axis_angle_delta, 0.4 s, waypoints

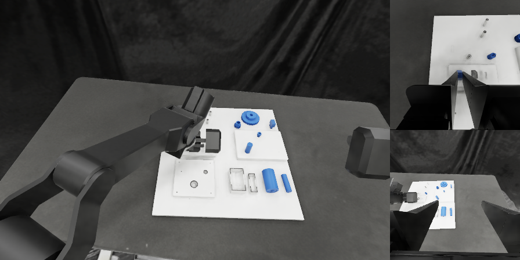R 353 -251 286, 77 1 -64, 0 -100 0, 86. L 490 78 48, 51 3 -86, 5 -100 -1, 6. Camera 143 35 547, 62 3 -78, 8 -100 2

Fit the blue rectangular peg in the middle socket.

right position: 0.0 0.0 0.0; rotation: 0.47 -0.65 0.60 0.1; gripper: 8.6
left position: -0.1 -0.1 -0.7; rotation: 0.10 0.98 -0.15 0.4; gripper: 0.1
